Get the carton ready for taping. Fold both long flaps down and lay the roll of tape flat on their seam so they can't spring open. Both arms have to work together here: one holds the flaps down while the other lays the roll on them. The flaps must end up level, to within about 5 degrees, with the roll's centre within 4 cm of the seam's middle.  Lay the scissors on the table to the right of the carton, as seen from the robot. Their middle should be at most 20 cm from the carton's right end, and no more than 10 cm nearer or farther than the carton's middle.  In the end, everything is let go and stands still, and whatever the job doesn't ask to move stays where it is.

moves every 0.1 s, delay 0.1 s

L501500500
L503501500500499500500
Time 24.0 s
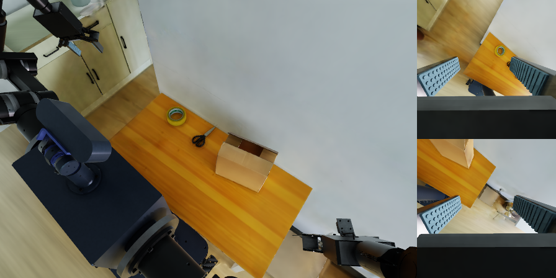C561 R579667271520595523598482492086 L394667435522596520598479496085

L505502502499496500500
L507502504498494500500
L509503506498493500500
L512504507498491500500
L515505508497489500500
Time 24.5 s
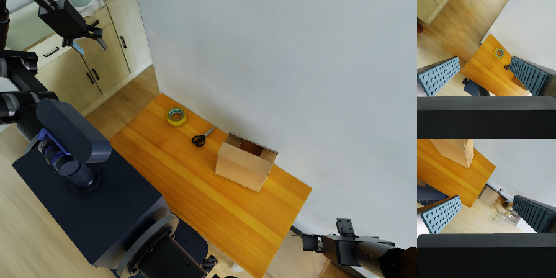C561 R579667271520595523598482492086 L397667438521596520597477507085

L517506510497488500500
L519508511497486500500
L522510511497485500500
L524512511497484500500
L526514512497483500500
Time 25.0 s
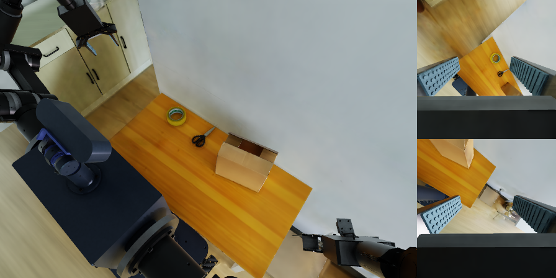C561 R579667271520595523598482492086 L407671444517597519591477535085

L528517512497483500500
L530520511497482500500
L531523510497481500500
L533526509497480500500
L535529508497480499500
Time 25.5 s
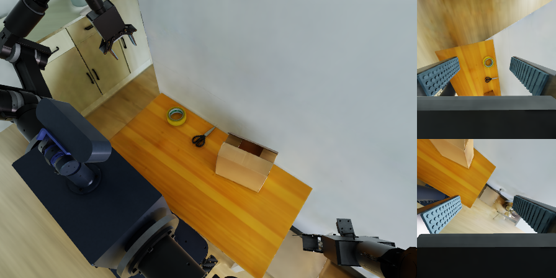C561 R579667271520595523598482492086 L422681451511598519571479567085

L536532506497480499500
L536536504497480500500
L537539501497480500500
L537541498497480499500
L537544494497480499500
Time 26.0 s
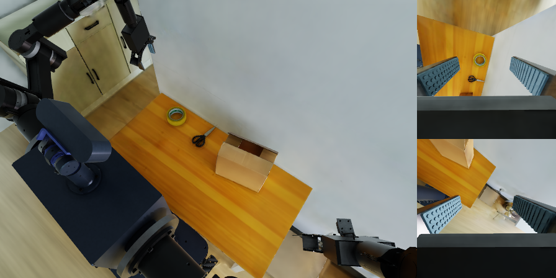C561 R579667271520595523598482492086 L440699455506598517538482591085

L536546491497480499500
L535548488497480499500
L534549485497481499500
L533550482497482499500
L531550478497482499500
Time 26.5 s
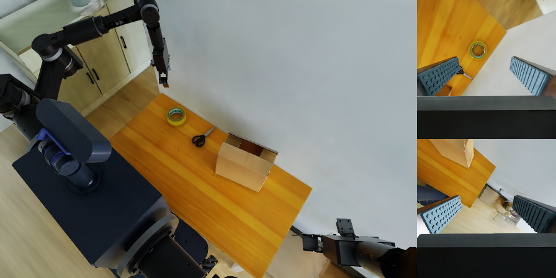C561 R579667271520595523598482492086 L460725451502599514495486599085

L529550475497482499500
L527549473497483499500
L525547471497483499500
L523546469497484499500
L521543468496485499500
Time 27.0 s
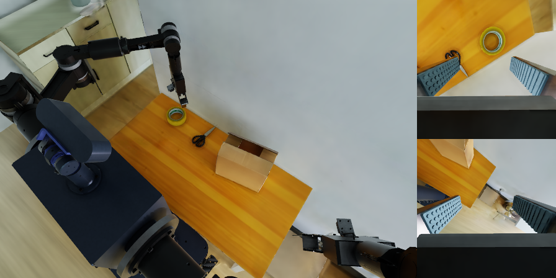C561 R579667271520595523598482492086 L472748440500599510463491593085

L519541467496486499500
L517538467497487500500
L515534467497489500500
L513530468497490499500
L510527471497490499500
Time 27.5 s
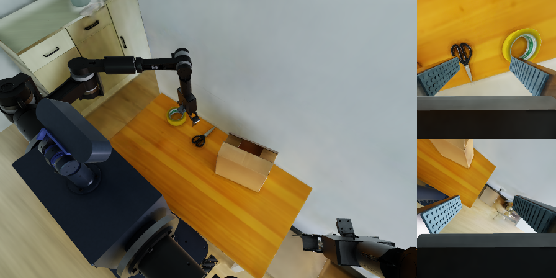C561 R579667271520595523598482492086 L481768426500600505440496580085

L509523474498492500500
L507519477498493500500
L506515480498495500500
L504510485498497500500
L503505489
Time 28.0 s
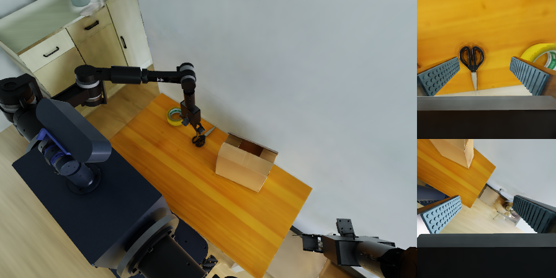C561 R579667271520595523598482492086 L484778417500600502430498571085

L502502493
L501501495
L501500495
L501500495
L501500495
L500500497
hold
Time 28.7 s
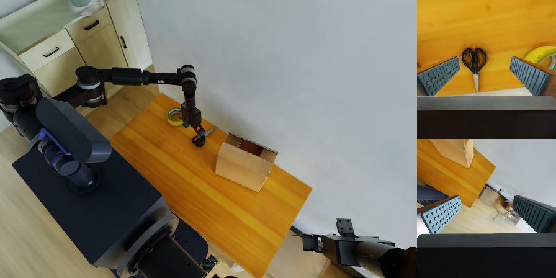C561 R579667271520595523598482492086 L485779415500600502429499571085

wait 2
L509516497502499498500
L525545489506499495500
L527550483506500494500
L514525487502501497500
L503505497
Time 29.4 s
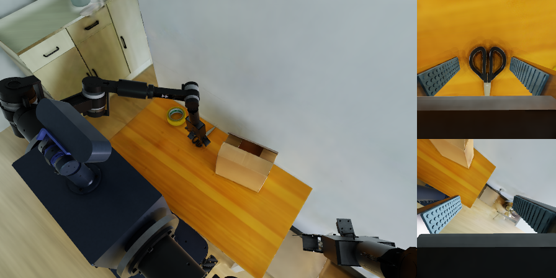C561 R579667271520595523598482492086 L492794410506600507429499570085

hold
hold
hold
L500503502
L499506504
L499504503500500500495
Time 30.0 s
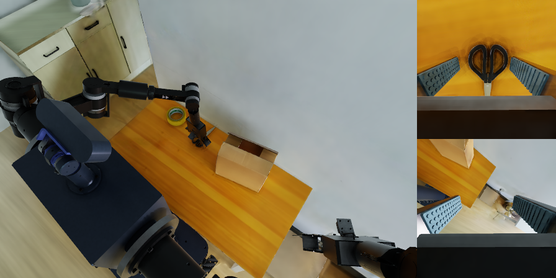C561 R579667271520595523598482492086 L493795411506600508428499570085

L500501500500500500495
L500500500500500500490
L500500500500500500490
L500501500500500500490
L500501500500500500490
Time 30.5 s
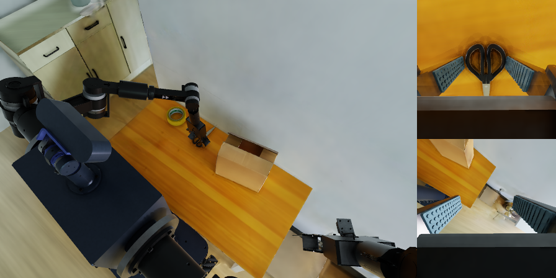C561 R579667271520595523598482492086 L493795411506600508428499570072

L500500500500500500490
L500500500500500500495
L500500500500500500495
L500488500500500500495
L500477501500500500505
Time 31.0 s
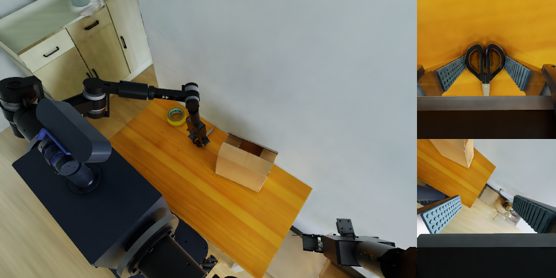C561 R579667271520595523598482492086 L493795411506600507429499570070

L500461501
L500451500
L500446501
L500444501
L500443500
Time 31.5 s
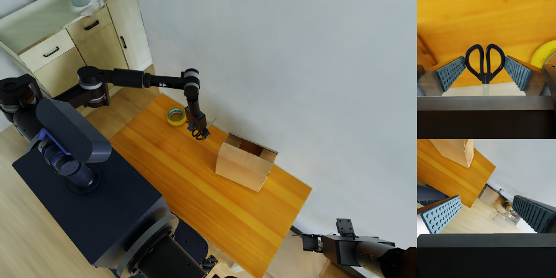C561 R579667271520595523598482492086 L493772411506600507429499570070

L500444499500501500500
L496447491501507499500
L492450482501511499500
L488461475501515499500
L487471470501518498500
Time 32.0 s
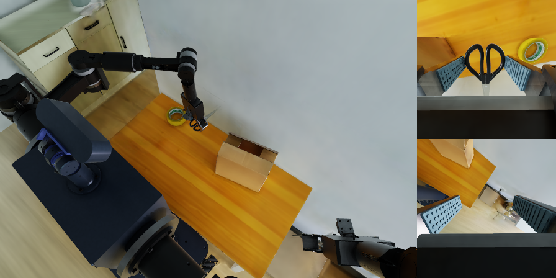C561 R579667271520595523598482492086 L491745405508599507437499578070

L486475468500518498500
L486475469500518498500
L486476469501519498500
L486476468501519498500
L486476468501518498500
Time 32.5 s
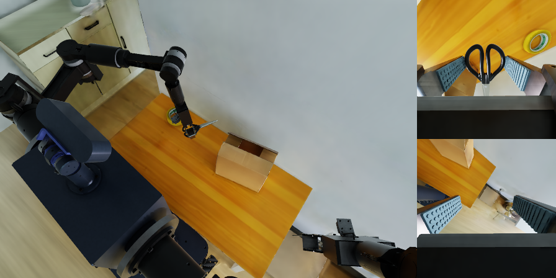C561 R579667271520595523598482492086 L483731388513599505468500595070

L486475468501518498500
L486477469501518498500
L487478471500517498500
L491483478500513499500
L494488484500508499500
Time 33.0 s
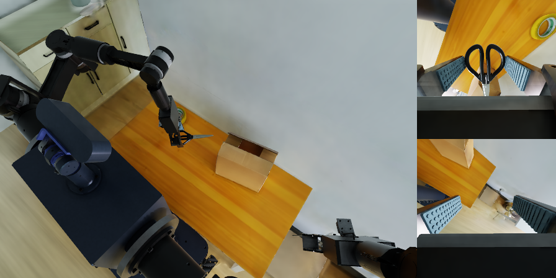C561 R579667271520595523598482492086 L476720372517598501500499600070

L496494492500504499500
L499498498
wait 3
R500500501
R500499504500502501500
R501497508500504501500
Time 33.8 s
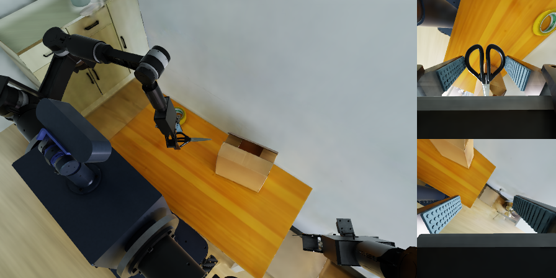C561 R579667271520595523598482492086 L475717369518598500505499600070

R501497512500505501500
R500496516500506502500
R499495520500508503500
R498496524500509503500
R497496528500510503500
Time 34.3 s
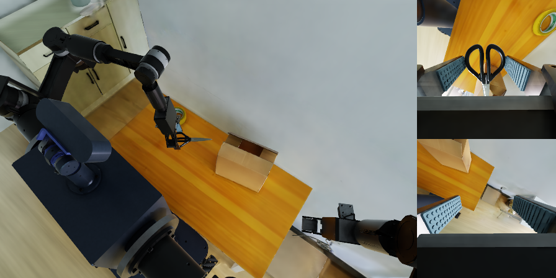C561 R579665279519596521597486479086 L475717369518598500505499600070

R495497532500512504500
R493498537500513505500
R490500540500513505500
R487503543500514505500
R484505545500514505500
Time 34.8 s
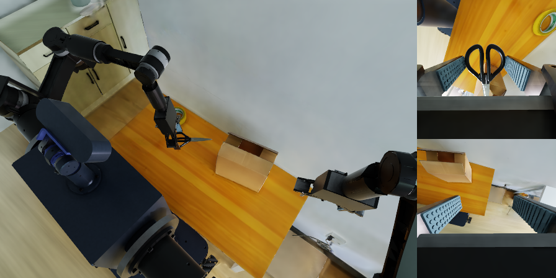C561 R576664297515597517589494455086 L475717369518598500505499600070

R480508548500515505500
R475511549499516506500
R471514550499515507500
R467517550499516506500
R462520549498516506500
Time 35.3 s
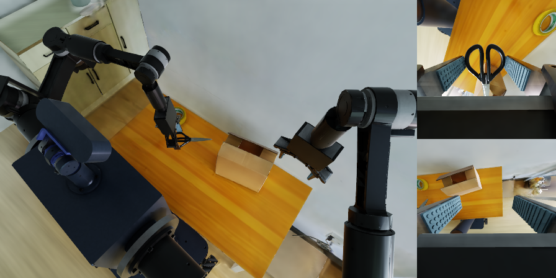C561 R564669323509599514571503430086 L475717369518598500505499600070

R458522548498516507500
R455524546498516507500
R452526542497516507500
R448528539497515507500
R446528535497515507500
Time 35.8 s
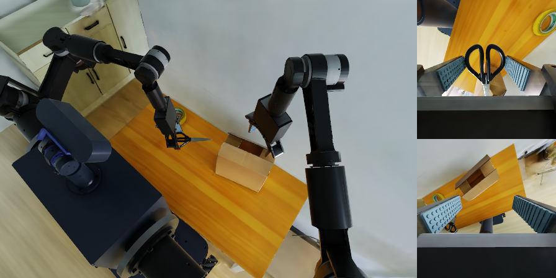C561 R542681347500600509544508411086 L475717369518598500505499600070

R446528531497515506500
R446527527496514506500
R447526522496513506500
R449525518496512505500
R451522515496511505500
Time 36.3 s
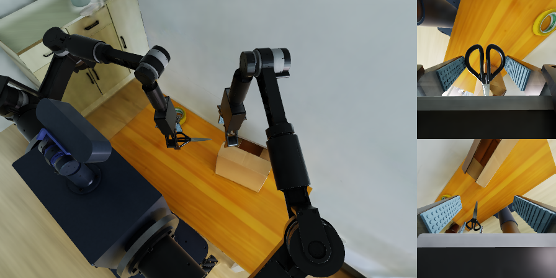C561 R515694361491599504516506402086 L475717369518598500505499600070

R455520512497510505500
R460517509497508504500
R466514506497507503500
R472512504497506502500
R480509503498504502500
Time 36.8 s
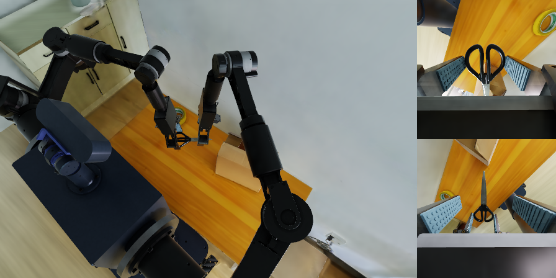C561 R495703367484599501499500400086 L475717369518598500505499600070

R488505502
R495502501
hold
hold
hold
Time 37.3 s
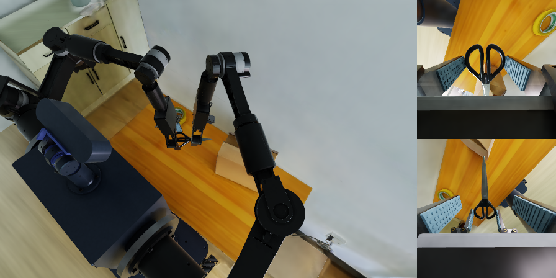C561 R491705367483598500497499400086 L475717369518598500505499600070

hold
R499512501
R495535504
R493539504
R496521501
R499505500
hold
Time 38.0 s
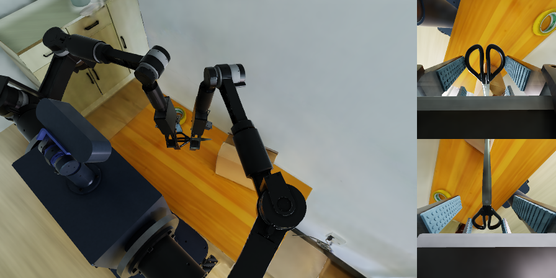C561 R489717369482598500496499400086 L475717369518598500505499600070

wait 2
R500500500500501500460
R500500500500501500460
R500500500500500500460
R500500500500500500460
R500500500500500500473
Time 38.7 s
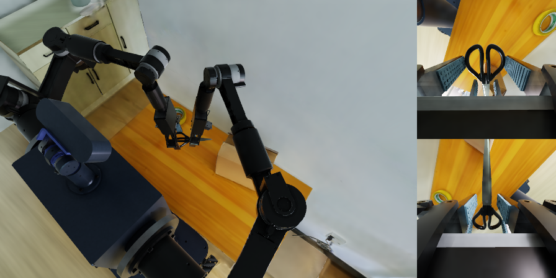C561 R489717369482598500496499400030 L475717369518598500505499600070

R500500500500500500488
R500500500500500500493
R500500500500500500493
R500500500500500500493
hold
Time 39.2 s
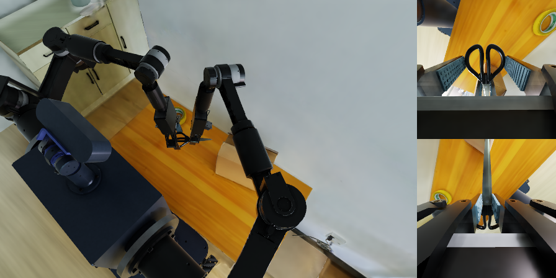C561 R489717369482598500496499400018 L475717369518598499505500600070

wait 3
L500500500500500500515
L500500500500500500515
L500500500500500500513
L500500500500500500506
hold
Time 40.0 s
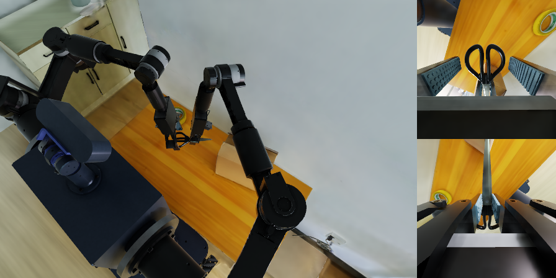C561 R489717369482598500496499400018 L475717369518598499505500600082

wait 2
L495495500
L490490500
L486485501
L484482501
L487484501
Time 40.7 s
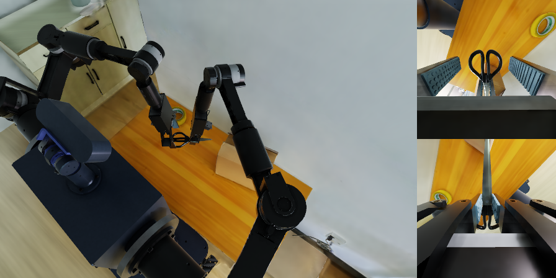C561 R489717369482598500496499400018 L471712369519598499505499600082

L490488501
L494494501
L498499500
hold
hold
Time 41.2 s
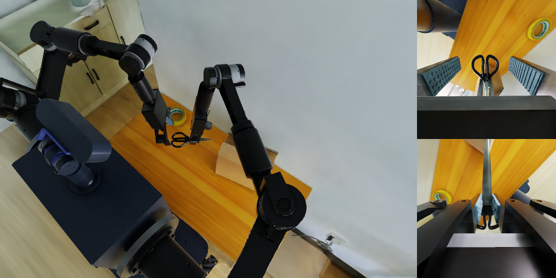C561 R489717369482598500496499400018 L467708369519598500505499600082

R506500500
R524499501
R548497500501499499490
R571497497
R588497490501500500490
R600499481
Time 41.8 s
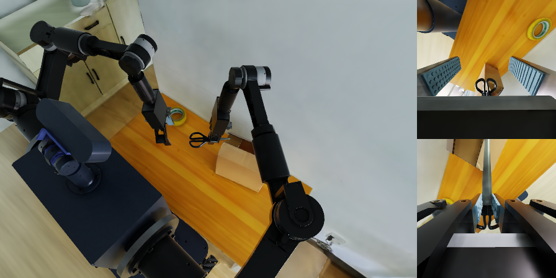C561 R511715368483599501498501400018 L467708369519598500505499600082

R607501470501500500490
R607503458
R602504448499500500490
R594506441
R581507438499500501490
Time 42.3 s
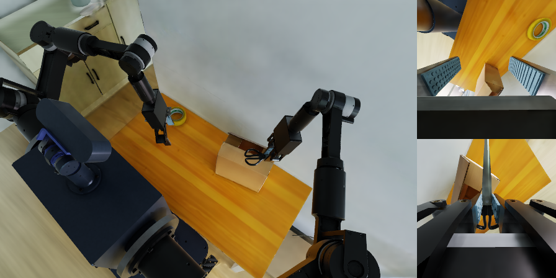C561 R565717348483599501501501400018 L467708369519598500505499600082

R567507438
R552507445499501502490
R537505457
R521503474
R508501489
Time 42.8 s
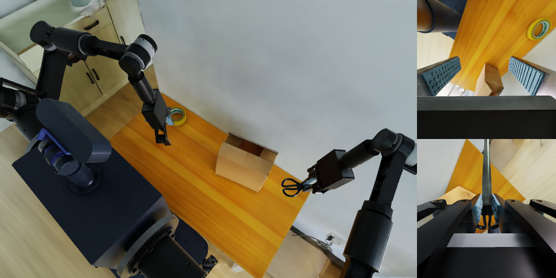C561 R593720321481598500501500400018 L467708369519598500505499600082

R501501498
hold
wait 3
R502514505500498500490
R505552515500495501490
R504598521500493501490
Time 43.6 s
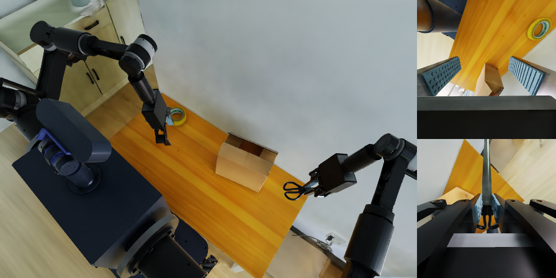C561 R595729322481598499505500400018 L467708369519598500505499600082

R498630518500490500490
R489639506499489500490
R482622495498490500490
R484580492499493500490
R492533495
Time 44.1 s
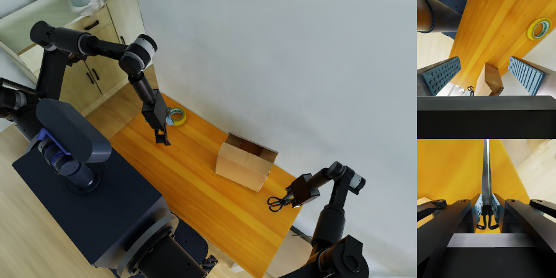C561 R592785326482598496521500402018 L467708369519598500505499600082

R498507499
hold
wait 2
R500503500
R500506500
R500505500
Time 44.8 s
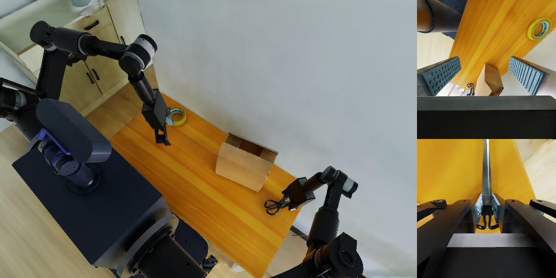C561 R591791325482598495522500403018 L467708369519598500505499600082

R499504500
R500502500500500500529
R500501500500500500529
R500500500500500500525
R500500500500500500507
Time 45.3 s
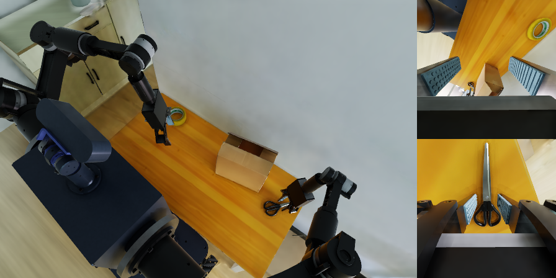C561 R591792325482598495522500402042 L467708369519598500505499600082

hold
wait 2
R500489500
R500477500
R501462500500502500500
R501452500500504500500
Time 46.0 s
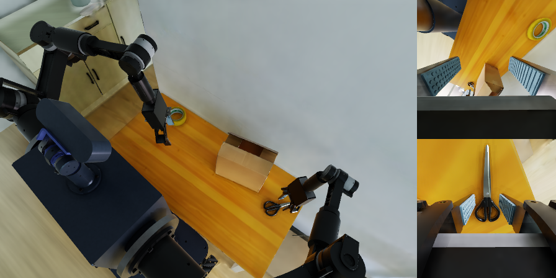C561 R590786325482598495522499402045 L467708369519598500505499600082

R502446500500508500500
R502445500500512500500
R501444503500514500500
R499444505501514501500
R492448512501514500507
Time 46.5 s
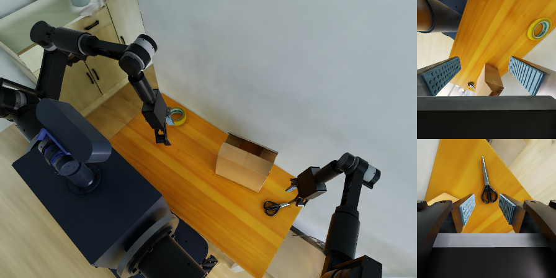C561 R590758326480598499502499400045 L467708369519598500505499600082

R486451518500514500507
R479457527500513500516
R475462533501513500513
R471466535501512500519
R471467535500512500513
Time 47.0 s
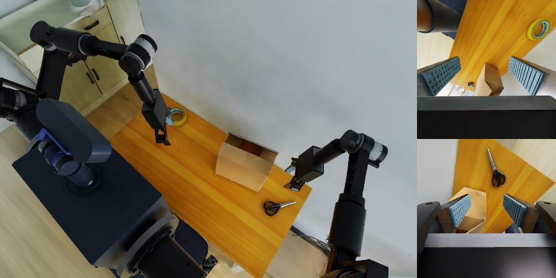C561 R581736338480598505475500403062 L467708369519598500505499600082

R473469534500512501517
R474471532501511501512
R480478524500508500512
R486484518500505500507
R493492509500503500505
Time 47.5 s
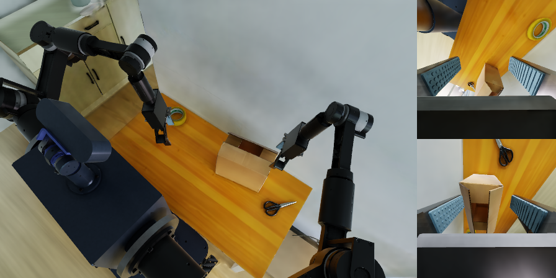C561 R568722353480598509457499410081 L467708369519598500505499600082

R498498502
R500500500
hold
R499512503
R499536508500502500500
R498542508
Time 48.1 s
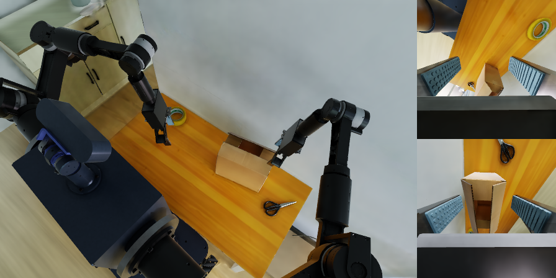C561 R567726356481598509455500411083 L467708369519598500505499600082

R498523503
R499505501
hold
hold
hold
R500503500500500500488
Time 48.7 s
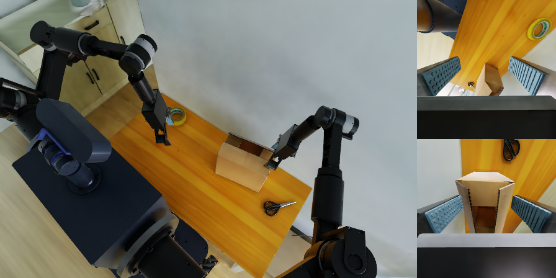C561 R566733357480598509454499411083 L467708369519598500505499600082

R500506500500500500488
R500506500500500500490
R500505500
R500503500
R500503500500500500487
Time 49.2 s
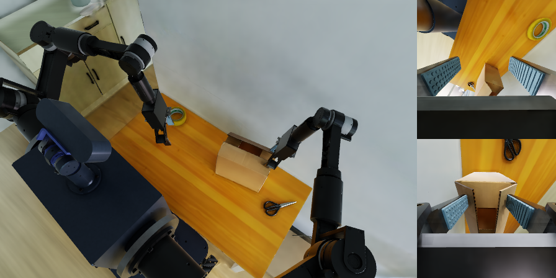C561 R567734357481598509454499411069 L467708369519598500505499600082

R500504500500500500487
R500504500500500500490
R500504500
R500504500
R500503500
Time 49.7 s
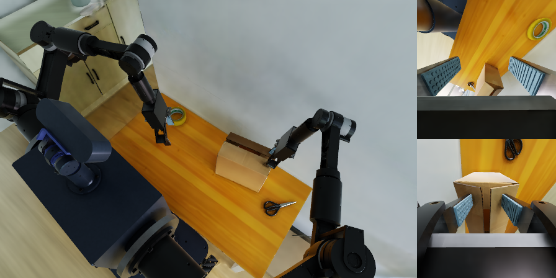C561 R567736357481598509454499411054 L467708369519598500505499600082

R500502500
R500502500
R500502500500500500492
R500502500500500500492
R500503500500500500494
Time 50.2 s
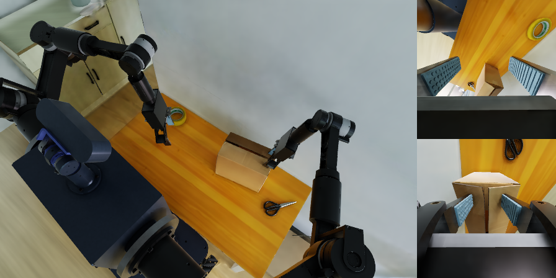C561 R567737357481598509454499411049 L467708369519598500505499600082

R500503500
R500503500
R500502500
R500502499
R500503499
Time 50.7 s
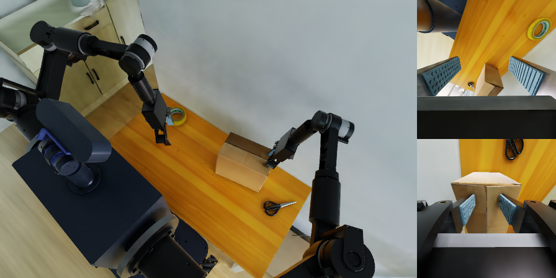C561 R567739357481598509454499411045 L467708369519598500505499600082

R500503500
hold
hold
hold
hold
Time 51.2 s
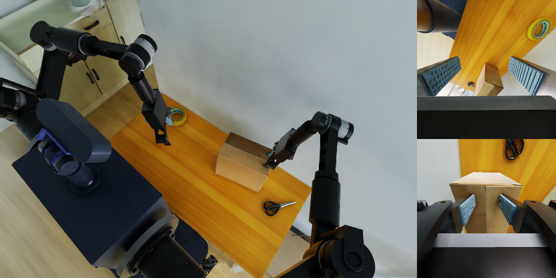C561 R567739357481598509454499411045 L467708369519598500505499600082

L503501501499500499500
L513506504496501497500
L524513510492501494500
L533521520489500490500
L537531532488498488500
L534542546490496487500
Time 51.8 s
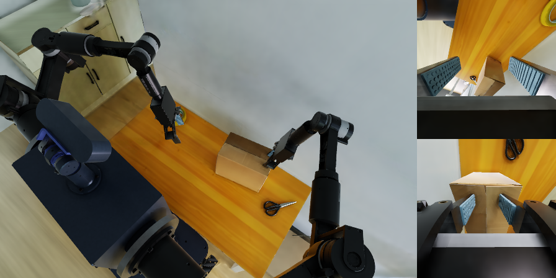C561 R567739357481598509454499411045 L478715375530595487508511599082

L524555559493494487500
L509568570497493489500
L491578577501492491500
L472584577505492494500
L455585572508494498500
